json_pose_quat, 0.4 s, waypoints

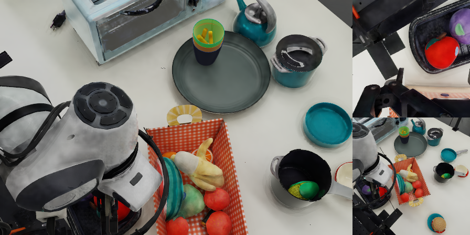R 321 -1 178, -13 4 -99, 51 86 -3, 88. Camera 280 -258 960, 28 35 -89, 78 -63 0
{"arm": {"position": [0.321, -0.001, 0.178], "rotation": [0.070, -0.267, -0.961, -0.002], "gripper": 0.088}}

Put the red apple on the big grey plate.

{"arm": {"position": [0.344, 0.030, 0.101], "rotation": [0.086, -0.357, -0.929, 0.040]}}
